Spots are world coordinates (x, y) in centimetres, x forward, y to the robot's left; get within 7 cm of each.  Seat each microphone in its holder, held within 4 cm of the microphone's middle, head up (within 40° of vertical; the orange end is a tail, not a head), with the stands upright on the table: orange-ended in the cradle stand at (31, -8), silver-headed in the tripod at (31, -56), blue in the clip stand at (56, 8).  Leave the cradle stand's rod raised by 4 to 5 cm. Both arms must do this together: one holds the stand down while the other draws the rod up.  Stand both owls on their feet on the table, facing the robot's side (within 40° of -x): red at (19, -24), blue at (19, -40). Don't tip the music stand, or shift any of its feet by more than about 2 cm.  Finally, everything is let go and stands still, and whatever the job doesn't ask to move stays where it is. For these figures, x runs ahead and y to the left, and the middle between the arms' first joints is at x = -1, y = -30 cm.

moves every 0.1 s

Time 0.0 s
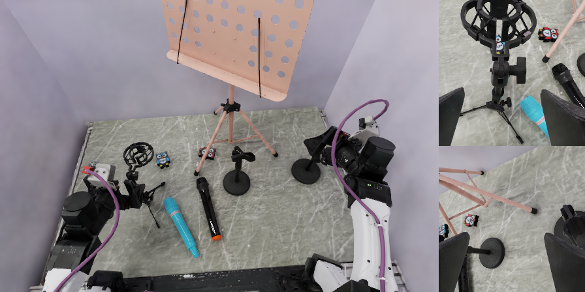C556 R575662363479531593586551503087 L429674338520529594598490483086

R489499500503497498500 L497502496498500501500
R478498499505494497500 L494504493495500501500
R465496498509490495500 L492504491494500501500
R456492498512487493500 L490502490494500502500
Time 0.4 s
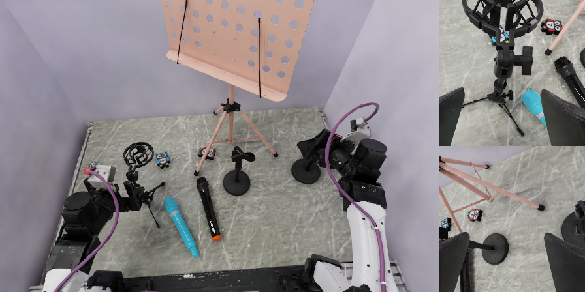C556 R568663362473530592586550509087 L427678337518535592598489485086

R462489500514488492500 L493496492496501502500
R463488501515488491500 L492494491496502502500
R463488501516488491500 L490495491494502503500
R464490500515489491500 L488496491494501503500
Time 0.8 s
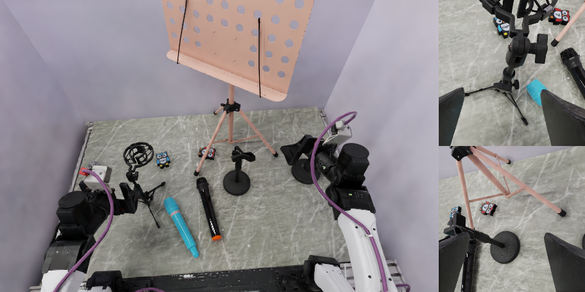C556 R554662360461522589586544527087 L424679334516541590599489488086

R461488499517488491500 L484499492490501503494
R461487499518489491500 L480504492486501503494
R464488500517490492500 L478506493485500503495
R462488500517489492500 L477509498484500503500
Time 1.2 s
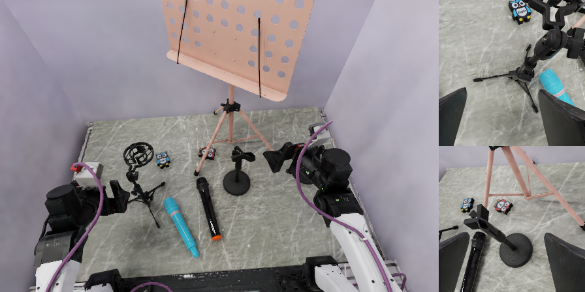C556 R541662358449515585583535543087 L416680332511553584599489494081

R462487501518489492500 L478510503483501503500
R462488501517489493500 L477507507484501502500
R460491503516489493500 L475508513485500502495
R459491505515489494500 L474509517486500502495
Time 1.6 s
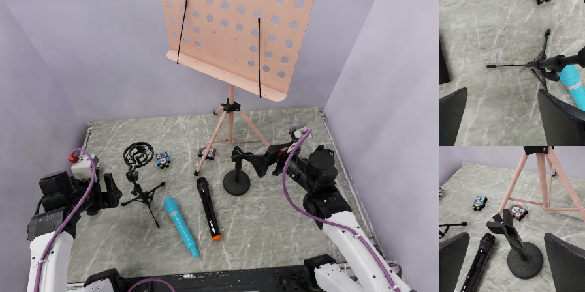C556 R528660356438508578577525558087 L408686335508569572599489500078

R457491506515488494500 L473510520486499502500
R470491505513492496500 L480504515491500502500
R470488507513493497500 L478504517491499502500
R467483508513492498500 L476506518490498503500
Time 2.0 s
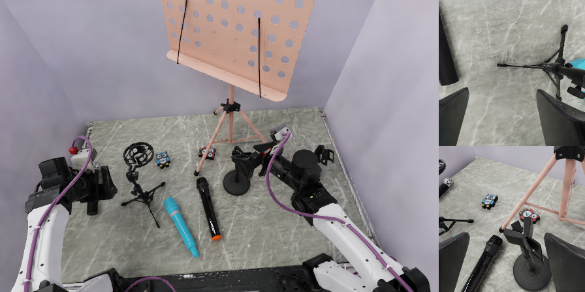C556 R517662357430507571571519568087 L402690341507578562599489503076

R457483509514489497500 L470509525488497503500
R464482508512491498500 L474510520490497503500
R465477509513491499500 L474511518489497503494
R463474509513491500500 L473510519489497503494
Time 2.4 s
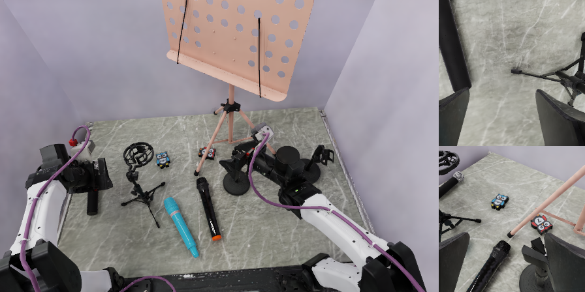C556 R505663358423507564564514576087 L394695348504585552599490508073

R455475510514489500500 L469511526487496503495
R463479507512491500500 L474511519489497502500
R465482507511491500500 L474514516488497502500
R465480507511491500500 L474513516487496502500
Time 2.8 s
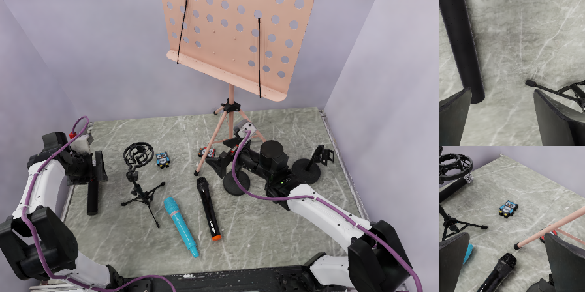C556 R494663360418505557557509581087 L387700356502591542599492512071

R457477508511490500500 L469514523486496503500
R464480504510491500500 L475513516489496502500
R471483502509492500500 L477515509488496501494
R479484502508494501500 L479511505489496501494
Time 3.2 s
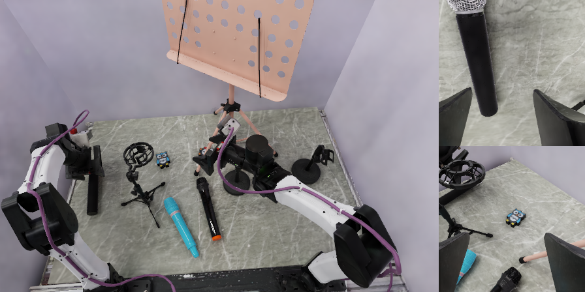C556 R484662361414505551551505586087 L379706363499595532599495516067

R480483503508494501500 L478508511491496502495
R480484502508494501500 L481510509491496501500
R482484501508495501500 L485510502491497500500
R487484500507496502500 L487506500492497500500
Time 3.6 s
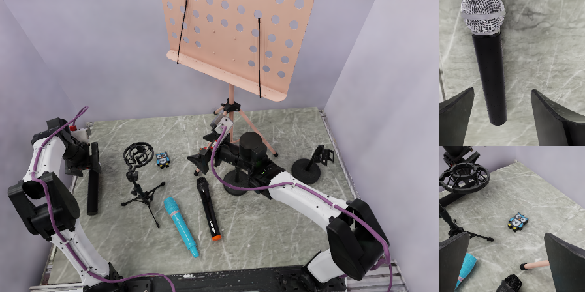C556 R480661362412505548548503588087 L374710368497597525598498518065

R491485500506497502500 L488503499494497500500
R494485500506497502500 L490502499494497500500
R495485500506497502500 L491502499495497500500
R495485501506498502500 L491503499495497500500
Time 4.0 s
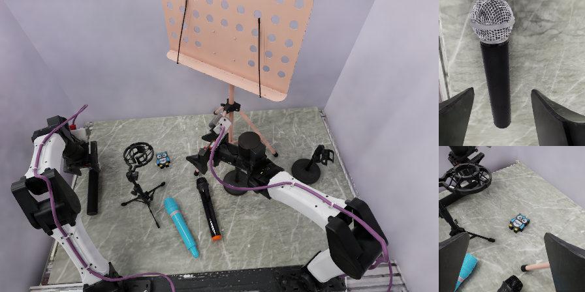C556 R479661362412504547547503588087 L372711370496597522598500519065

R495485501506498502500 L492504498495497500500
R496486501505498502500 L493503497495497499500
R497491500504499502500 L494501496496497499500
R498496499 L495499495497497499500
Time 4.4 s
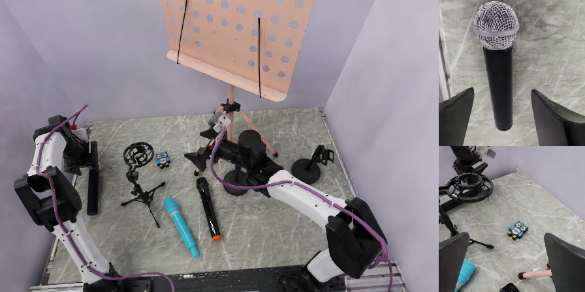C556 R478657362411500546546500589087 L371713370496598520598500520065

L496498494498498499500
R500503499 L496497495
R501504500 L496497495
R501505500 L496497495
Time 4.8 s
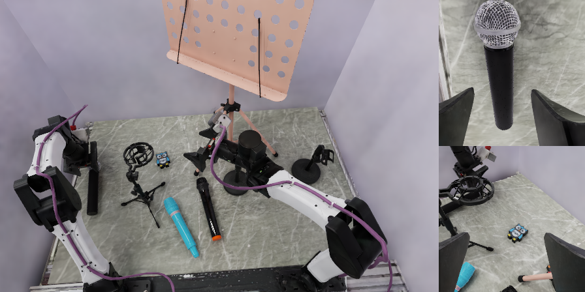C556 R478656362411499546546499589087 L370713370496598519598500521065

R501505500 L497497496
R501504500 L499498497
R501504500
R501504500
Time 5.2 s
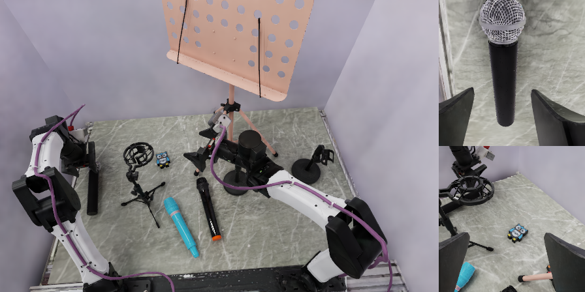C556 R478656362411499546546499589087 L370712369496598518598500522065

R501504500
R501504500
R500504499
R500504499
R500503499
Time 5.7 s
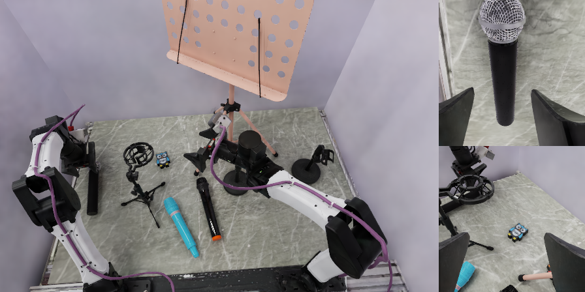C556 R478657362411499546546499589087 L370712369496598518598500522065

R500502500
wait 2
L500511502
L500522504
L499530505501500501500
L500534505
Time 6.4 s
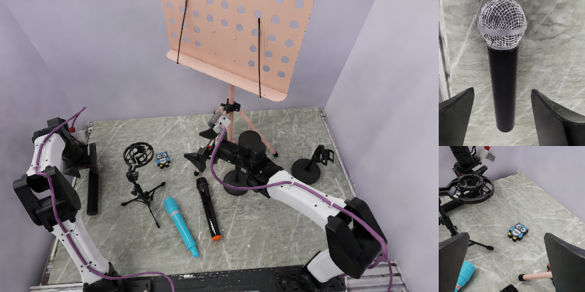C556 R478657362411499546546499589087 L369716369496598518598500522065

L500527505
L498521507
L498517507
L499517505
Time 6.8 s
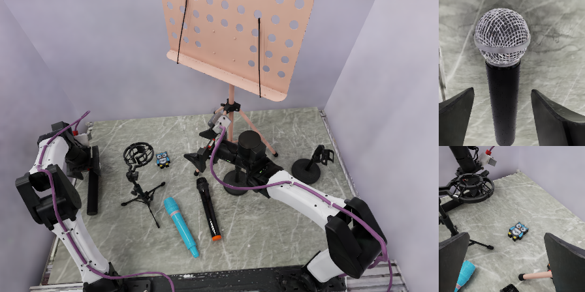C556 R478657362411500546546499589087 L369722371496598519597500522065

L500515502
L500515501
L500514501
L500515502
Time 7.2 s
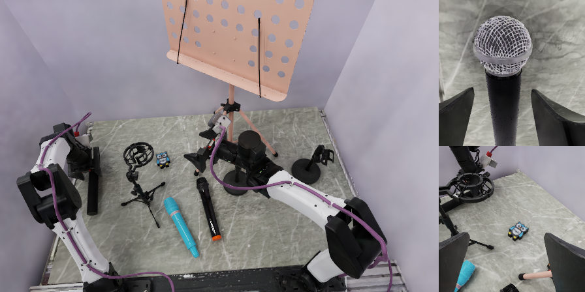C556 R478657362411500546546500589087 L368724371495598519597500523065

L500517501
L500517500
L501513499
L501509499
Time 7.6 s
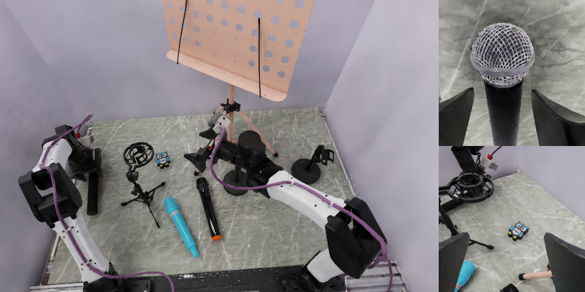C556 R478657362411500546546500589087 L368727372496598519597500523065

L501507499500501500494
L501507499500500500494
L501506499499500500495
L501505499
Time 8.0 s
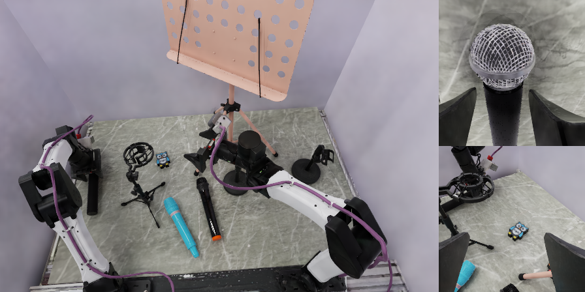C556 R478657362411500546546500589087 L368728372496598519597500523059

L500503499
hold
L500500500500500501460
L500500500500500500460
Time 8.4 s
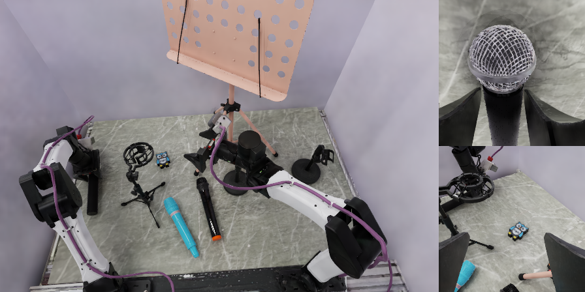C556 R478657362411500546546500589087 L368729372496598519597500523043

L500500500500500500460
L500499500500500500462
L500499499500500500462
L500499500500500500462
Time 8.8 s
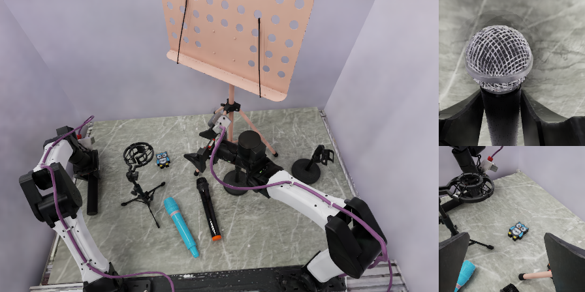C556 R478657362411500546546500589087 L368729372496598519597500523038

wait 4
L500493499
L500486499
L501478499
L501470499
L505453502504500503490
L509440504509500506490
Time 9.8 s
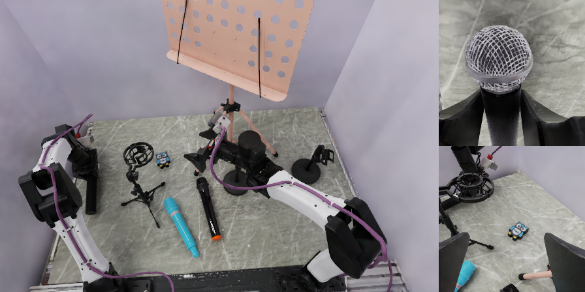C556 R478657362411500546546500589087 L369725371496598517597500523038

L517425503515500510490
L524411504520500513490
L518428504517499511490
L516431508520498512490
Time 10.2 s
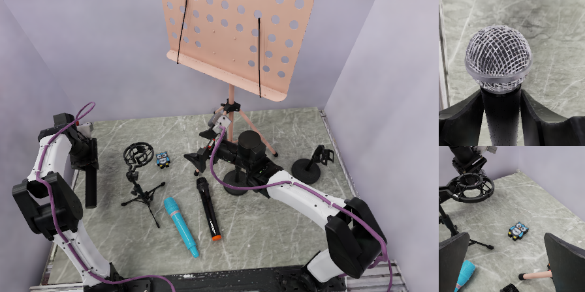C556 R478657362411500546546500589087 L377705372487594531598507521038

L515438508521497512490
L519436503522497513490
L521423505526497515490
L523414509531498516490
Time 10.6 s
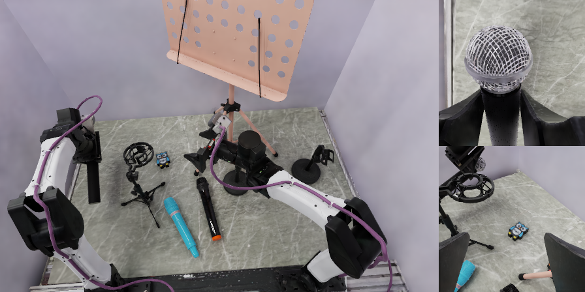C556 R478657362411500546546500589087 L384691371477587544596514523038

L521415509532497516490
L518421506531496516490
L517424506530495515490
L517424505530495515490
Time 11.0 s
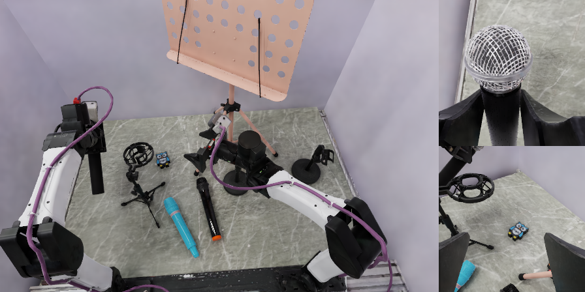C556 R478657362411500546546500589087 L393672372466570563594522526038

L518422504531495514490
L518419502533495513490
L518417501534494513490
L519416499534494512490
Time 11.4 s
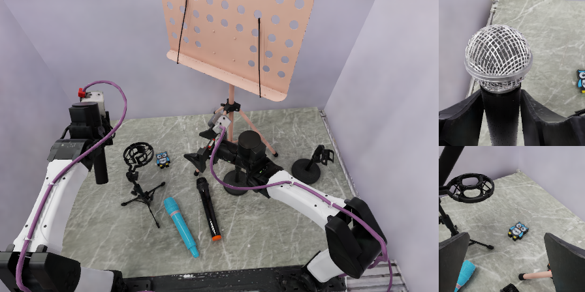C556 R478657362411500546546500589087 L402655372459549577591528531038

L520415499535494511490
L523416496535493510490
L524417494535493509490
L529419492535491506490
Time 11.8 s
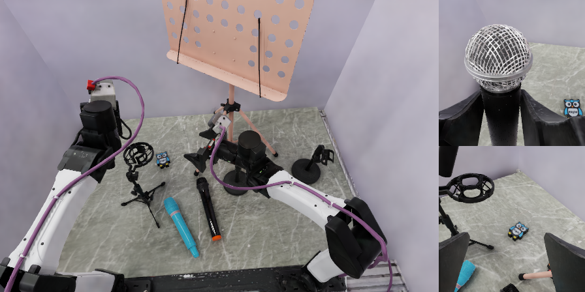C556 R478657362411500546546500589087 L413637373455523586588528538038

L533421490535491503490
L532432488532490499490
L527445488528491495490
L519458490523491494490
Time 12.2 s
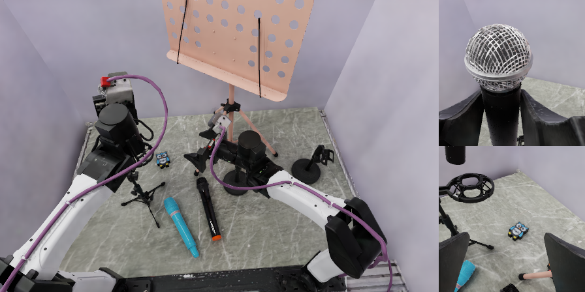C556 R478657362411500546546500589087 L427622371453500588587519546038

L509472494516492495490
L507485495512494495490
L507493494510496495490
L508496494509497495490
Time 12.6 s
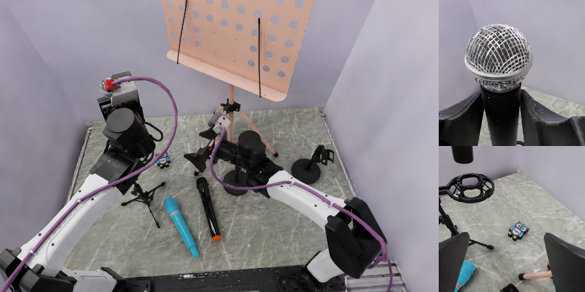C556 R478657362411500546546500589087 L430620370448493585584512553038

L505497495508498496490
L501496496507499497490
L498498497505499498490
L498499497504500499490
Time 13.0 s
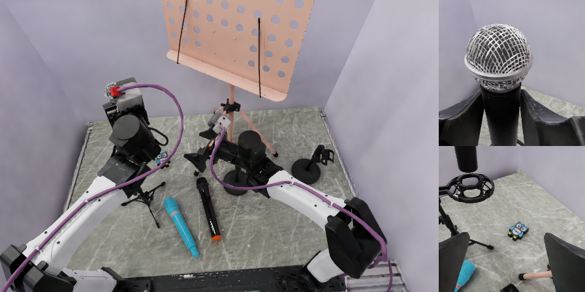C556 R478657362411500546546500589087 L432623370447492584584510554038

L498497496505500498490
L498497496505500498490
L498493495505500498490
L497489494505500498490
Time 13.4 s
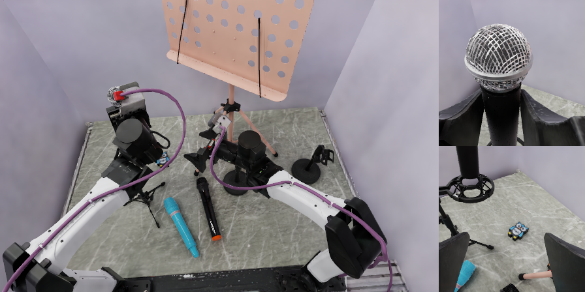C556 R478657362411500546546500589087 L432626371446492584583510554038

L497486494505500498490
L497486494505500498490
L498486495505501498490
L498486495504501499490
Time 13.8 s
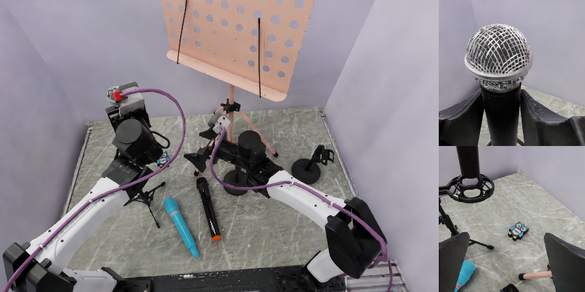C556 R478657362411500546546500589087 L432626370446492584583509555038

L498488495504501499490
L498490496503501499490
L500493498
L501498500
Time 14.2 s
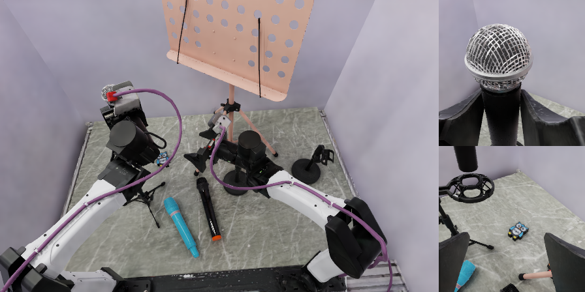C556 R478657362411500546546500589087 L431622369446489583583506555038

L502501502
L502502502
L502502502
L502502502
L502502502
L502502502
L501502501
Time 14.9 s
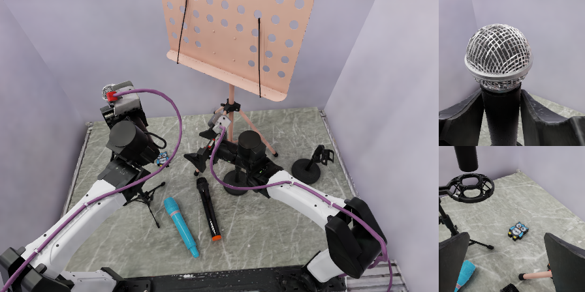C556 R478657362411500546546500589087 L431622369446489584584506554038

L501502501
L501502501
L501502501
L501502501
L501502501
hold
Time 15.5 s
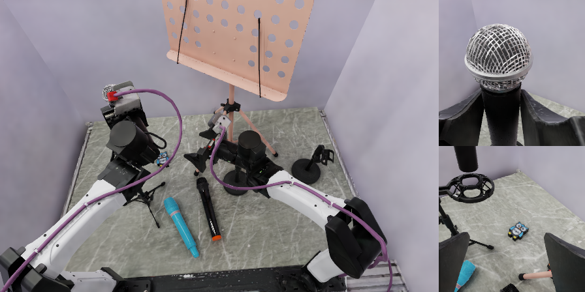C556 R478657362411500546546500589087 L431623369447489584584506554038

hold
L501504501
L501507500499500499490
L501509500
L500511499
L500514499
L499514498
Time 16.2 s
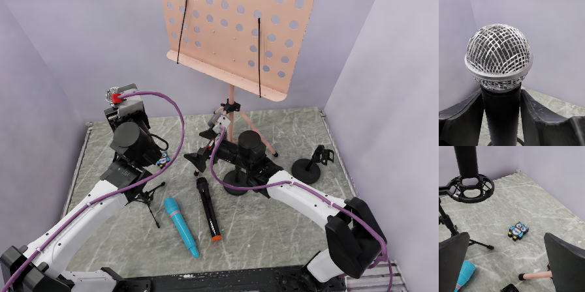C556 R478657362411500546546500589087 L432626369447491584584509553038

L498513498
L498510497502499498490
L497506497503499497490
L497504496503499496490
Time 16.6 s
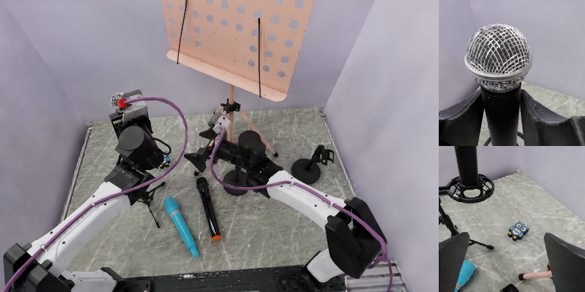C556 R478657362411500546546500589087 L432631370448492585584511553038

L496504496503498497490
L496506496503498497490
L496507496502498497490
L496505495502498497490
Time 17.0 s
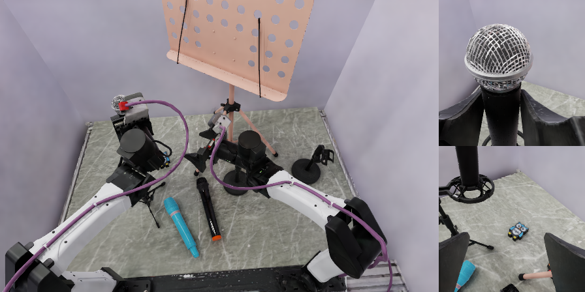C556 R478657362411500546546500589087 L432633370448492585584511553038

L496502495502498497490
L496501495502498497490
L496501495502498497490
L496500495502498497490
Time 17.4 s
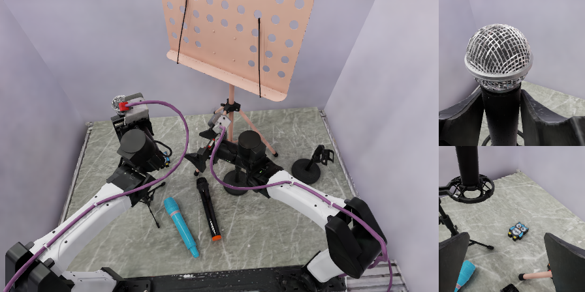C556 R478657362411500546546500589087 L432633370447492585584511553038

L496500496502498497490
L496500496502498497490
L497500496
L497499497
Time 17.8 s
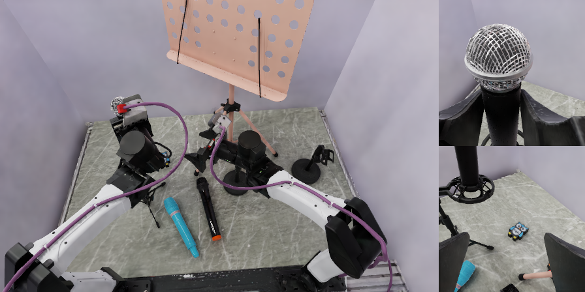C556 R478657362411500546546500589087 L431634369446492584584508554038

L498498498
L499498499
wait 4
L499514502495500503490
L499529505490499504490
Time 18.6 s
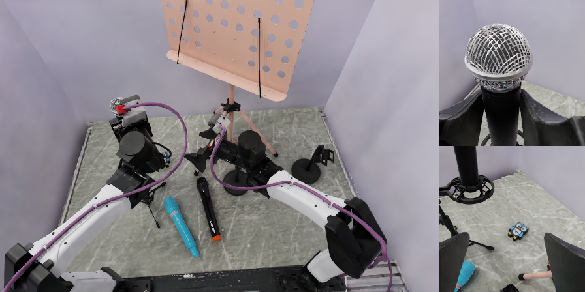C556 R478657362411500546546500589087 L431634368446492584583508555038

L499535506488499505490
L499539505489499505490
L500541504490499504490
L500544503490500504490
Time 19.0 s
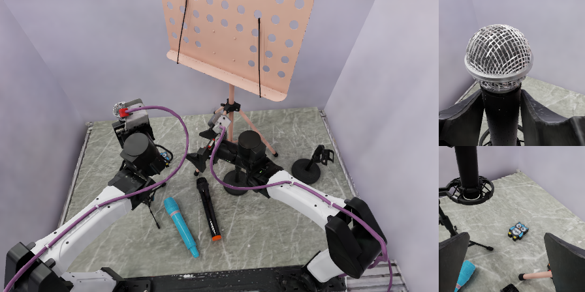C556 R478657362411500546546500589087 L432639369446495584583509554038

L499542502491500504490
L499540502492500504490
L499537501493500503490
L499533501494500503490
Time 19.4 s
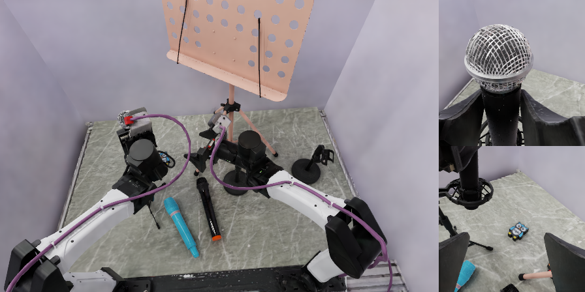C556 R478657362411500546546500589087 L431648368446498584584512554038

L499531501495500503490
L499526501495500503490
L499524502495500503490
L499522502495500503490
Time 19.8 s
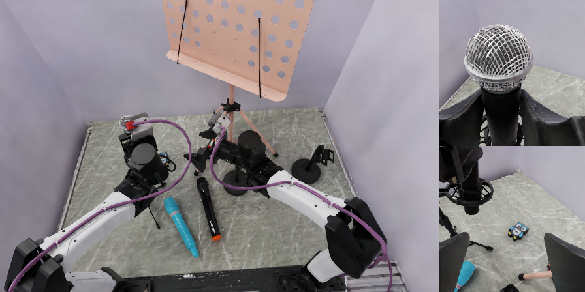C556 R478657362411500546546500589087 L431652367446499584583512554038

L499524502495500503490
L500522502495500503490
L500522502494500503490
L499523502494500503490
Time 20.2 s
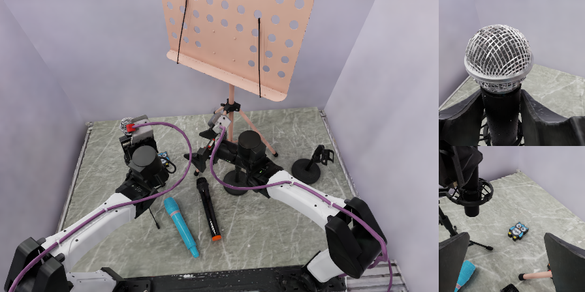C556 R478657362411500546546500589087 L431653367446499584583512554038

L499525502494500503490
L499525502494500503490
L500522502494500503490
L500519503494500503490
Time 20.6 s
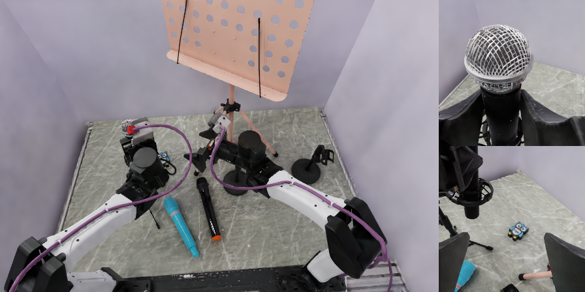C556 R478657362411500546546500589087 L431655367446499584583511554038

L499518503494500504490
L499518503494500504490
L499518503494500504490
L500517503494500504490
L501516502495500503490
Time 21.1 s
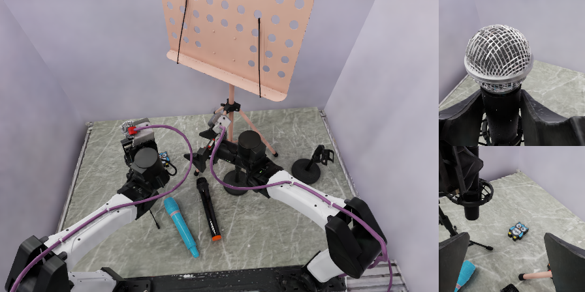C556 R478657362411500546546500589087 L431657367446500584583513554038

L501512502496501503490
L500507501497501502490
L500502501
hold
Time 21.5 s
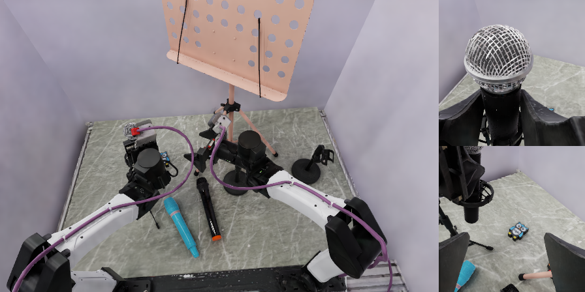C556 R478657362411500546546500589087 L431660367446502584583516553038

hold
hold
L500498501
L500497501
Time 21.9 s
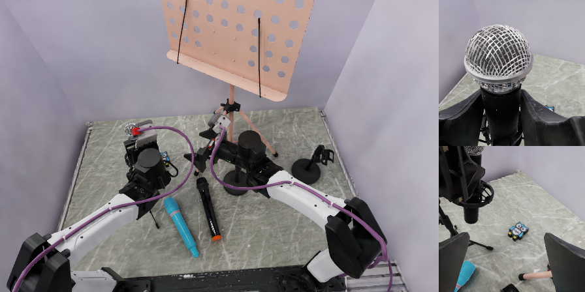C556 R478657362411500546546500589087 L431660367446502584584516552038

L499497500
L498489500504498497490
L497480499508497494490
L497482499507498495534
L497485499506498496534
L497487499506498496532
L498488499505498496500
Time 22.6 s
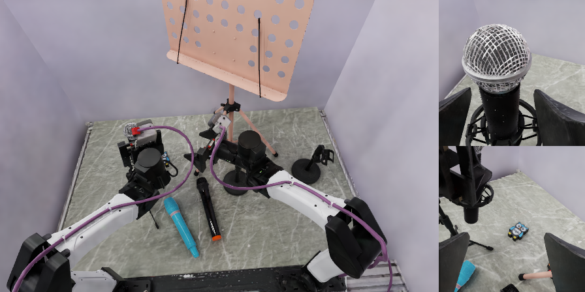C556 R478657362411500546546500589087 L431660367446503584583517553071

L503489491505498496500
L507489484505498496500
L512489476505498496500
L514489470505498496500
